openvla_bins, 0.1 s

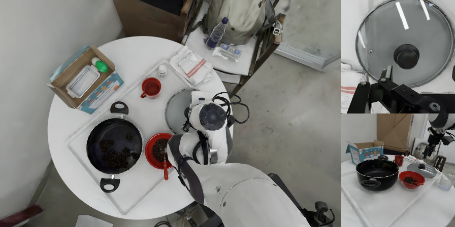R 95 14 851, -3 2 100, -69 72 -4, 88. Camera 981, 0 -18 -98

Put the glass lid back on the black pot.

128 127 128 128 129 129 255
